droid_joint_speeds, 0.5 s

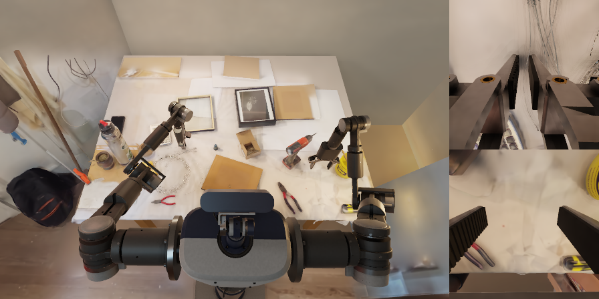R joints -57 62 89 -102 34 135 11, 456 -426 106, -3 0 -100, -1 -100 0, 75. L joints -139 -92 132 -55 -29 96 57, 633 267 15, 1 1 -100, -100 3 -1, 11. Camera -165 15 1293, 52 2 -85, 1 -100 -1

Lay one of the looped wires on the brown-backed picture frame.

[0.00, 0.00, 0.00, 0.00, 0.00, 0.00, 0.00, 0.00, 0.01, 0.01, 0.00, -0.02, 0.01, -0.02, 0.00, 1.00]
